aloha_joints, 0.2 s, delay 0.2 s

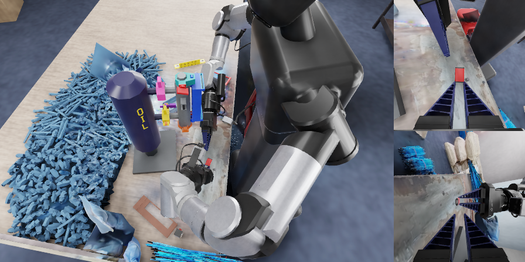R joints -31 -53 77 -106 20 -12 -117, 215 44 71, 6 93 -37, 29 33 90, 21. L joints -61 61 -88 -87 -47 -56 12, 221 115 49, -45 -60 -66, -87 47 16, 19. Camera 278 469 887, -3 -53 -85, -100 5 0
[-1.068, 1.059, -1.536, -1.525, -0.821, -0.977, 0.209, 0.18, -0.541, -0.932, 1.339, -1.852, 0.341, -0.206, -2.034, 0.20]

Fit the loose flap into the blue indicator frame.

[-0.956, 1.149, -1.508, -1.606, -0.700, -0.829, 0.105, 0.00, -0.541, -0.931, 1.341, -1.852, 0.341, -0.204, -2.034, 0.20]
